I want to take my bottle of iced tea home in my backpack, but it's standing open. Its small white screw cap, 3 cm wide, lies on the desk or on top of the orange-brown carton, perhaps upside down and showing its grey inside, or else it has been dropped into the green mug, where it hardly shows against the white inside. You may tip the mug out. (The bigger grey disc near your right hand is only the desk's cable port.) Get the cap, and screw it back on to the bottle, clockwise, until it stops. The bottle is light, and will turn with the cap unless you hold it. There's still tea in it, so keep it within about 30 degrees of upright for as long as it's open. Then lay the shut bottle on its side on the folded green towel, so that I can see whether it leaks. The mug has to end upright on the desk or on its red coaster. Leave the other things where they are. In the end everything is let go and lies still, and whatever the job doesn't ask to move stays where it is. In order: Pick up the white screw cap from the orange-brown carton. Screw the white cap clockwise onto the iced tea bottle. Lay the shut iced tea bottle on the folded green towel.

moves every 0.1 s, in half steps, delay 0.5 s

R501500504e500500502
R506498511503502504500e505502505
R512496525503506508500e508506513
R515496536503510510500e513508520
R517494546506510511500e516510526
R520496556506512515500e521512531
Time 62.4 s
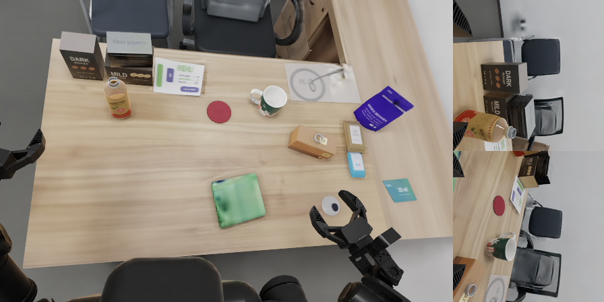C567 R606680289457528586589498545094e582693175 L414682329521527594598499478095e428710212

R523498563504514518500e523512537
R524502569502516518500e526512543
R524506573499516518500e529512548
R521512578497516519500e531510552
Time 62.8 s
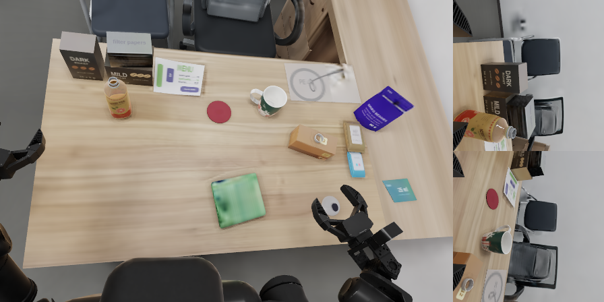C567 R609679296461522589592503539094e585695179 L414682329521527594598499478095e428710212

R519518580495516519500e532506554
R515526579488516518500e534504558
R513530577486516514500e535502560
R506532574484514512500e533498562
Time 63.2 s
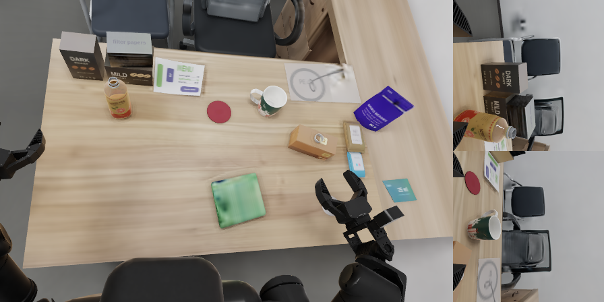C567 R615680310470517594595515528094e590697187 L414682329521527594598499478095e428710212

R503540568479514511500e533494562
R503540562477512505500e533490562
R501540552476512501500e533488560
R502538544475512497500e530484556
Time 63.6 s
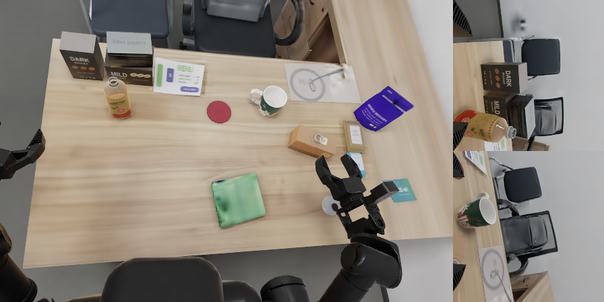C567 R619685326481521596595527513094e596698198 L414682329521527594598499478095e428710212

R501540536473510494500e530482554
R506534527473508492500e528478555
R509528519474508489500e525478549
R514524514476508487500e522476543
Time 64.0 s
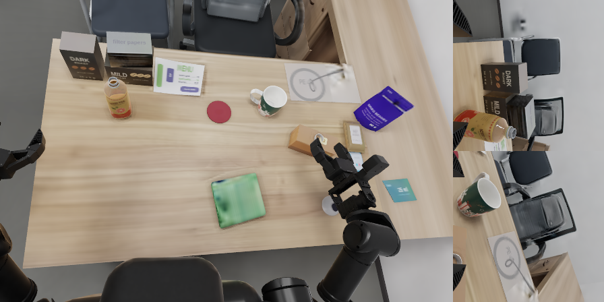C567 R620693339490536593594533497094e603696210 L414682329521527594598499478095e428710212

R515520508478506485500e522476539
R519514503480506485500e519476534
R520510499482506484500e516478530
R520506497484506486500e514480526
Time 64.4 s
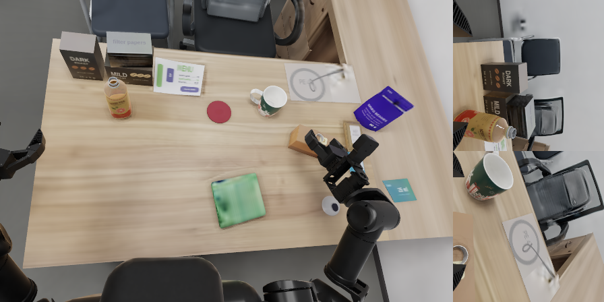C567 R622701344500554584595525484094e609692221 L414682329521527594598499478095e428710212

R518502498486504488500e511482521
R516500498490502489500e510484517
R512498496493502491500e507490509
R508500497495502495500e503494506
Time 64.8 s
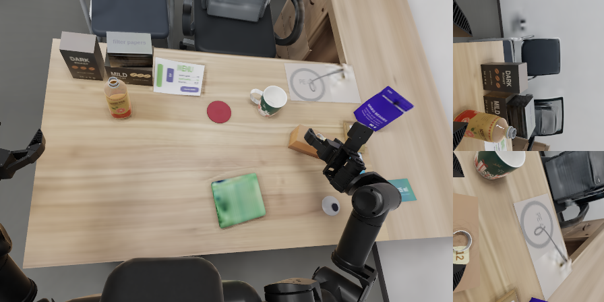C567 R626705344511566574596511476094e613687228 L414682329521527594598499478095e428710212

Re500498502
hold
hold
hold
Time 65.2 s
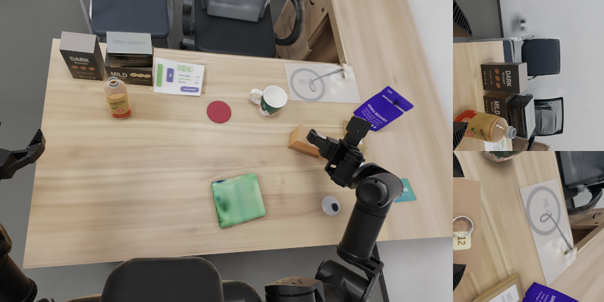C567 R629705343519571568596501473094e615684232 L414682329521527594598499478095e428710212

hold
R503508504500500500460
R503516508500500500460
R501514504500500500461e522480481
R500514502500500500476e525474478
R506520499498500498491
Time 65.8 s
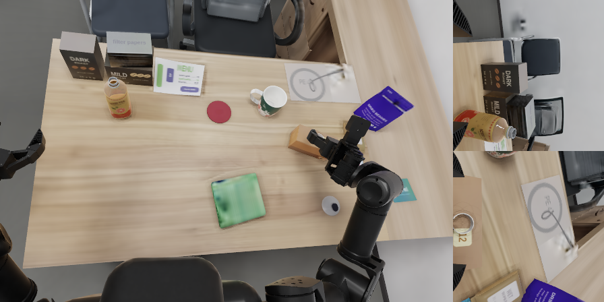C567 R630705343519571568596500472094e616683232 L414682329521527594598499478095e428710212

R500524502
R501516504
R500514502e509488493
R500512502e511488492
